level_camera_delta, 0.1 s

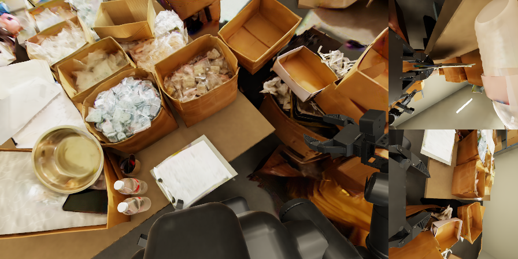R 328 620 224, -51 59 62, 77 0 64, 94. L -159 798 -34, 25 -2 97, 22 -97 -8, 10. Camera 861, -12 93 34, 99 12 0

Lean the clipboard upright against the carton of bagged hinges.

L498449496505512522490
